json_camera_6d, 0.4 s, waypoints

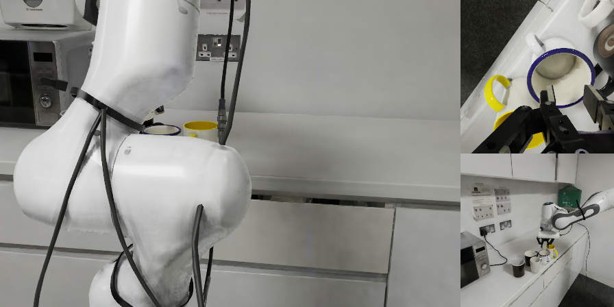R -171 -107 1283, 10 91 40, -51 -30 80, 35. Camera 435, 0 -95 -31
{"arm": {"position": [-0.171, -0.107, 1.283], "rotation": [-0.854, 0.284, -0.435, -0.511, -0.302, 0.805], "gripper": 0.035}}

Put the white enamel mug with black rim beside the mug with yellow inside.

{"arm": {"position": [-0.150, -0.092, 1.249], "rotation": [-0.936, 0.233, -0.264, -0.327, -0.295, 0.898], "gripper": 0.035}}
